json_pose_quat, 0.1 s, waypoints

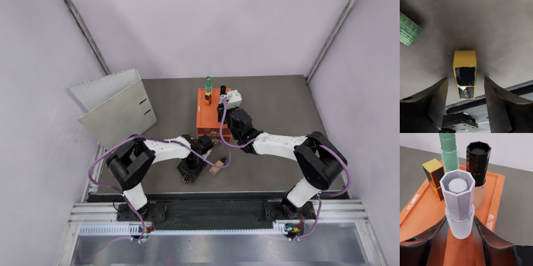R 407 -46 190, 95 28 -13, 28 -96 -1, 30. L 153 111 14, 0 1 -100, -58 -82 -1, 48. Camera -155 30 924, 51 3 -86, -1 -100 -4
{"right": {"position": [0.407, -0.046, 0.190], "rotation": [0.096, -0.745, -0.106, -0.651], "gripper": 0.030}, "left": {"position": [0.153, 0.111, 0.014], "rotation": [0.005, -0.953, 0.304, 0.003], "gripper": 0.048}}

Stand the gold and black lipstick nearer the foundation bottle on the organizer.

{"right": {"position": [0.405, -0.048, 0.179], "rotation": [0.090, -0.754, -0.107, -0.642], "gripper": 0.000}, "left": {"gripper": 0.049}}
